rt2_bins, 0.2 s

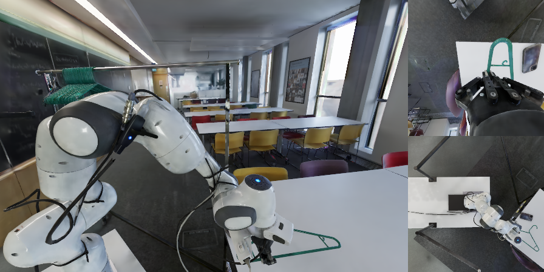R 425 -387 135, 18 -4 -98, 61 79 8, 8. Camera -22 -540 721, 70 66 -29, 68 -73 -3

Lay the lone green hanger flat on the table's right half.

0 128 114 113 123 130 125 255
